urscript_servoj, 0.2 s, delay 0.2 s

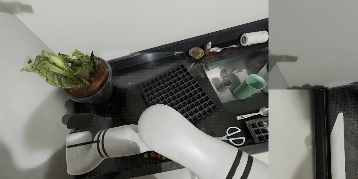R joints 111 129 -140 -42 -104 -48 274, 251 280 101, 15 43 -89, 0 -90 -44, 7. L joints -126 -58 86 1 144 99 -171, 525 222 603, 63 -7 -77, -14 -99 -3, 62. Camera 149 -38 718, 45 8 -89, -17 -97 -17
servoj([1.9410, 2.2578, -2.4481, -0.7326, -1.8204, -0.8463, 4.7865]) # right
rq_move(227) # right
servoj([-2.1996, -1.0051, 1.5021, 0.0168, 2.5172, 1.7216, -2.9891]) # left
rq_move(0) # left

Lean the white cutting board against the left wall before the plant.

servoj([1.9259, 2.2441, -2.4678, -0.7675, -1.8357, -0.8461, 4.8131]) # right
rq_move(178) # right
